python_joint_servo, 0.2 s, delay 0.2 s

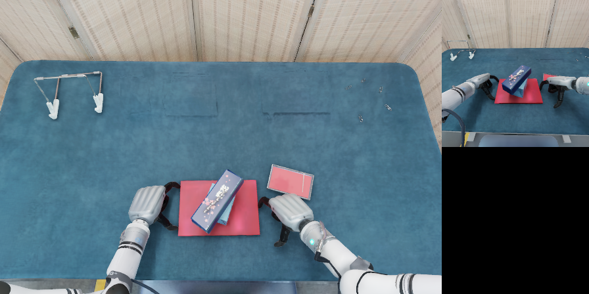R joints 40 -84 6 -98 -43 41 -33, 328 -147 21, -34 58 -74, 93 34 -17, 104, tips -23 69 135, -35 161 136, -34 87 88, -48 86 75, -63 84 62. L joints -38 -106 -9 -84 39 66 8, 376 110 9, -2 -71 -70, 100 -1 -1, 105, tips 13 72 134, 26 168 135, 35 91 91, 42 91 65, 60 93 55. Camera 202 -11 863, 39 0 -92, 0 -100 1
right.servo_j([0.706, -1.459, 0.111, -1.708, -0.750, 0.712, -0.582])
right.gripper.move(0.104)
right.move_thumb(-0.023, 0.069, 0.135)
right.move_index(-0.035, 0.161, 0.136)
right.move_middle(-0.034, 0.087, 0.088)
right.move_ring(-0.048, 0.086, 0.075)
right.move_little(-0.063, 0.084, 0.062)
left.servo_j([-0.663, -1.845, -0.155, -1.465, 0.678, 1.144, 0.143])
left.gripper.move(0.105)
left.move_thumb(0.013, 0.072, 0.134)
left.move_index(0.026, 0.168, 0.135)
left.move_middle(0.035, 0.091, 0.091)
left.move_ring(0.042, 0.091, 0.065)
left.move_little(0.060, 0.093, 0.055)

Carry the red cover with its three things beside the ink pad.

right.servo_j([0.692, -1.392, 0.118, -1.763, -0.768, 0.699, -0.566])
right.move_index(-0.035, 0.161, 0.135)
left.servo_j([-0.653, -1.772, -0.159, -1.553, 0.671, 1.151, 0.159])
